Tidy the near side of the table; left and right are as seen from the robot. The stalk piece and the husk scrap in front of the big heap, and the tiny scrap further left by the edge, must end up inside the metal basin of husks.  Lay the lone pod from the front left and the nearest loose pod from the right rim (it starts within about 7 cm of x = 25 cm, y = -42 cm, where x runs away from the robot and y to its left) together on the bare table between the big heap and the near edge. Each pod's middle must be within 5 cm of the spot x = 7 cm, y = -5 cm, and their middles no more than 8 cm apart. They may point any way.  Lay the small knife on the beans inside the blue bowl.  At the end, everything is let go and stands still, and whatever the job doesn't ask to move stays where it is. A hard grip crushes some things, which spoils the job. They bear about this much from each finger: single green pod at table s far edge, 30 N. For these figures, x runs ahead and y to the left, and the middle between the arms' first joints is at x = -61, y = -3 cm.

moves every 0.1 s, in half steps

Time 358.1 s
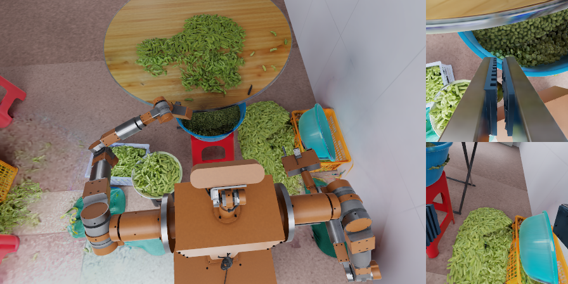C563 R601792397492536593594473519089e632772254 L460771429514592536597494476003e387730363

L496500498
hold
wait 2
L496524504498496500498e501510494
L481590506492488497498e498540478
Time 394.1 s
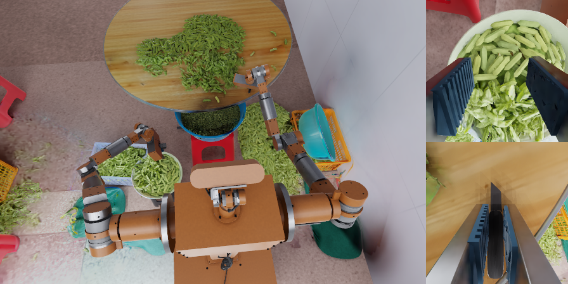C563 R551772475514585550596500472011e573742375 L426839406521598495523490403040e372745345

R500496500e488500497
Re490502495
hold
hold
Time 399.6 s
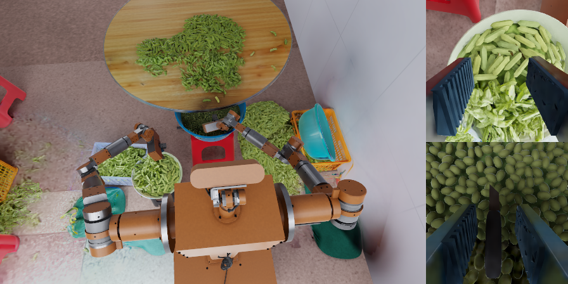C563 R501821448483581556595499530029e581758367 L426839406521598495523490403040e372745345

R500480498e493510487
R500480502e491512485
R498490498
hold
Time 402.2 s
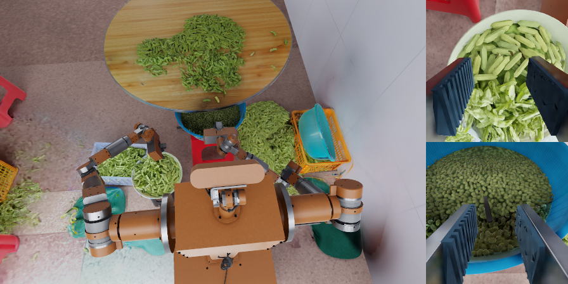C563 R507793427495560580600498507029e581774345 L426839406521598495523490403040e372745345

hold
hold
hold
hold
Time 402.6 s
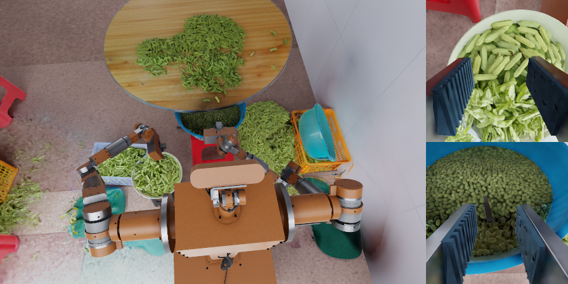C563 R507793427495560580600498507029e581774345 L426839406521598495523490403040e372745345

done
